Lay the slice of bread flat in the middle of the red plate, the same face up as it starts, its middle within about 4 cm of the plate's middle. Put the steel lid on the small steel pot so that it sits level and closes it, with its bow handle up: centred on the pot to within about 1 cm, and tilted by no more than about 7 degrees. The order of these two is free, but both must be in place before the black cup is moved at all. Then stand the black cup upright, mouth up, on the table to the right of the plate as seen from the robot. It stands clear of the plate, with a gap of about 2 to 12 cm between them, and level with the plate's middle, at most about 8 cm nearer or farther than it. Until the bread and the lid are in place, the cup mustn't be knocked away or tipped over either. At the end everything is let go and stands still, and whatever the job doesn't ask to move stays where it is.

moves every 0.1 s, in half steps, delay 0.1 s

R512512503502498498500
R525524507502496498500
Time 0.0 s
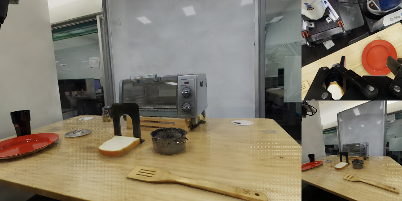C507 R392468374470594486433489573088e372395272

R548542513503492494500
R566558517505488491500
R570558518503488492500
R574562518503488492500
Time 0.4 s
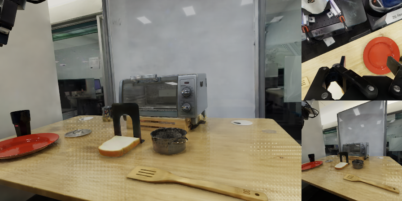C507 R397473376473595487430490571088e373395274

R579564520505488491500
R583564521505486491500
R585566519505486491500
R585568519505486491500
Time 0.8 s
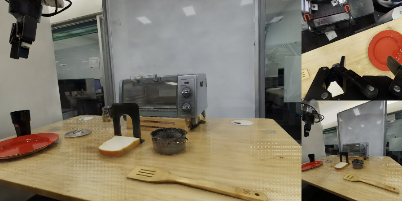C507 R407482379477597488426491567088e376394279

R583566521505486489500
R583568521505486489500
R585566521505484489500
R583566519505484489500
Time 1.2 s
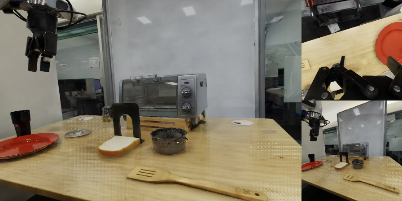C507 R416491381481598489423492563088e379393284

R585566519505484491500
R585568519505486491500
R585566519507486491500
R587568521507486491500
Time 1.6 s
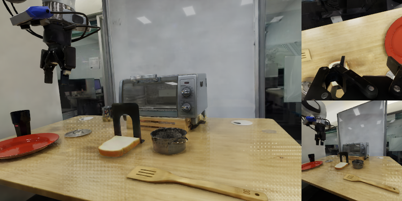C507 R428502385486599491418494557088e383393292

R587568519507484489500
R585566519505484489500
R585566519505484489500
R585566521505484491500
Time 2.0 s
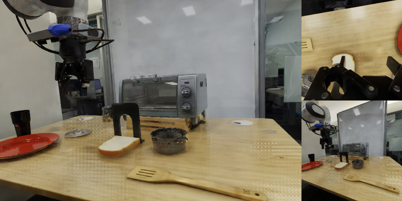C507 R438512388491599494415495552088e388394299

R587566523507486491500
R585560523505486491500
R579554522505488491500
R569544521503488492500
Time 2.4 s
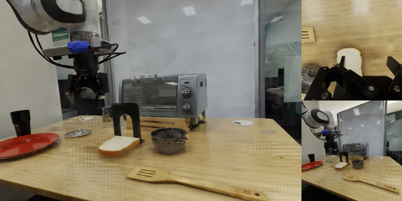C507 R447521389494600497412497548088e393396305

R560536520503490494500
R552528518503490494500
R542516514502492496500
R538512512502494496500
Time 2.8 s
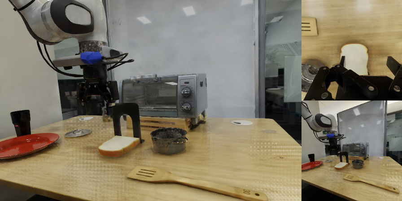C507 R454528392497600498410498544088e397398311

R535510510502494496500
R537510510503494494500
R537512508502494496500
R537514508502494496500
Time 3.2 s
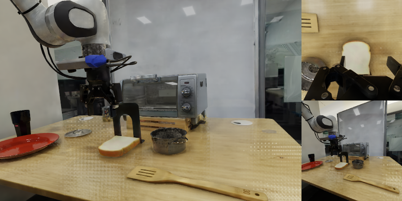C507 R456529393498600499410498543088e399399313

R537514508502494496500
R533510508502494496500
R529506507502496496500
R525502505
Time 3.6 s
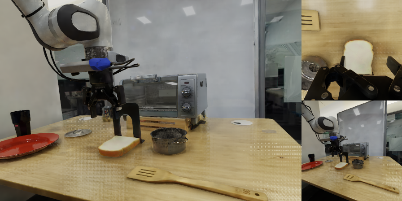C507 R458531393498600499409499542088e400399314

R523500504
R521498504
R521498504
R518498502
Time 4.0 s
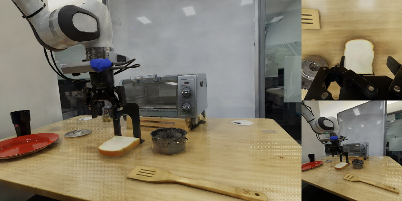C507 R459531393499600500409499541088e400400314

R512500501
R506502501
hold
hold
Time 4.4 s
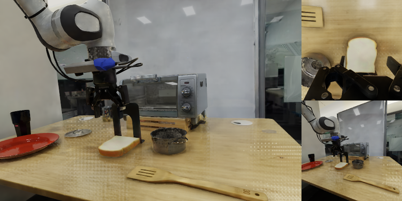C507 R461531394500600500409500540088e401400315

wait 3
R494516497500498498500
R491534493498496496500
R485560490498496496500
R480578486497496494500
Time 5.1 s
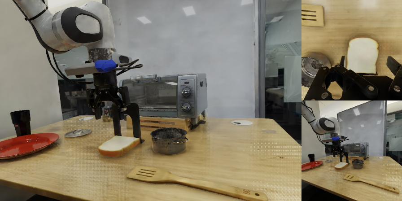C507 R462532394501600500408501539088e401400315

R481566488
R483562492
R485552496
R490548497
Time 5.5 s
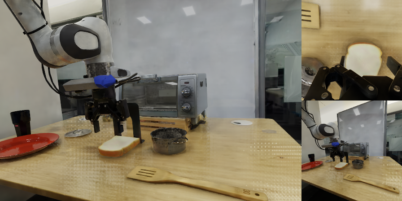C507 R460544392503600499407503536088e404403320

R490542499
R490538499
R490530499
R490524499
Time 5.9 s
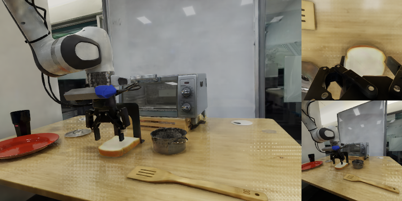C507 R460550392503600499407503536088e406405323

R490522499
R490520501
R490520501
R490516501
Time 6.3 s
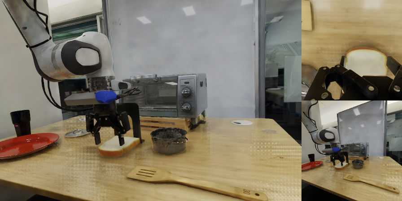C507 R460553392503600499407504536088e407407325

R490512501
R490506501
R490502503
R490500503
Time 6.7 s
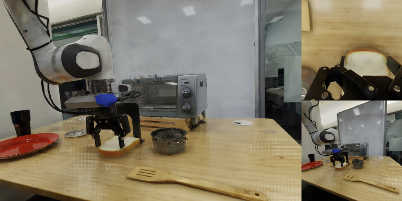C507 R460555391503600499407504536088e408408326

R490500503
R492500501
R494500501
R496500498
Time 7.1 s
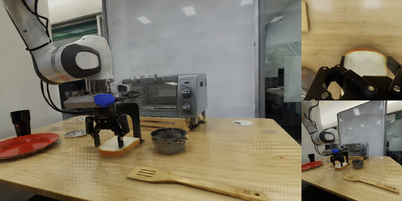C507 R459555392503600499407504537088e408408326

R498500496
R498500496
hold
hold
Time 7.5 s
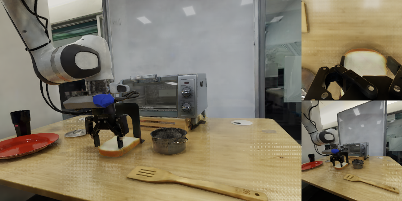C507 R459555392503600499408504538088e408408326

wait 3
R500500500
hold
R500508500
R500514500
R500514500
R502518500
R502522502
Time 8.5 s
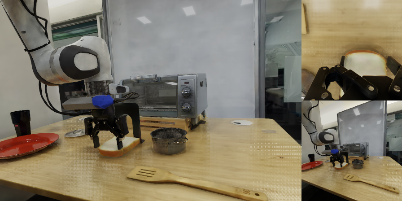C507 R459556392504600499408504538088e408408327

R502520502
R502520502501500506500
R502520504503500508500
R504516504503500508500
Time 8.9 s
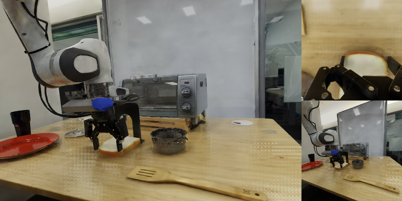C507 R458557391503600499408503538088e408408327

R505514506503500508500
R505512506503500506500
R505510508
R505510508
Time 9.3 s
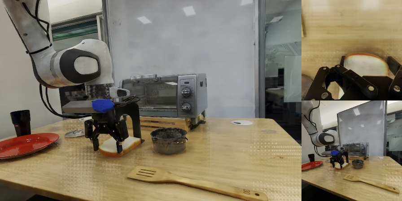C507 R458558391502600499408502539088e409409327

R505510508
R505510508
R505508508
R503504506
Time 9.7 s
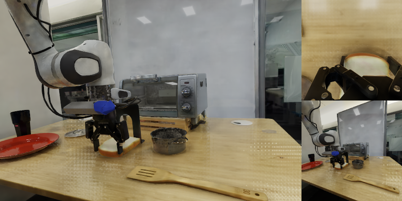C507 R459559391500600500408500539088e410409327

R502500504
R500498502
hold
hold
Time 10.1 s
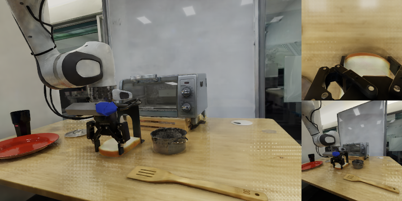C507 R459560392500600500408500538088e411410328

hold
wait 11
R500498498500500500480
R500498498500500500480
R498498498500500500482
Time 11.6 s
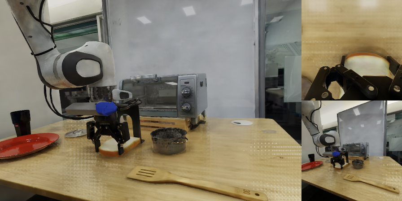C507 R459560392500600500408500538084e411410328

R498498498500500500487
R498498498500500500487
R498498498500500500487
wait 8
R493484495
R487468489
R478434482
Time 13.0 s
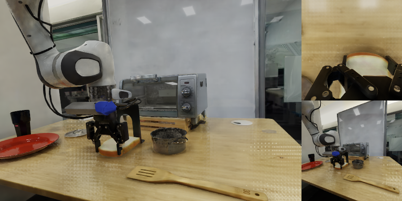C507 R459559392500600500408500538081e410409327

R469408475
R448410467498506500490
R429424459498512500490
R419446457498516500490
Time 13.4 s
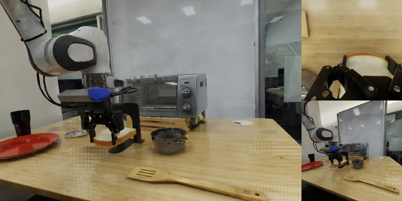C507 R455548389500600501408499539081e405403320

R409468456498520500490
R407484456498522500490
R405492456498524498490
R432494469500520498490
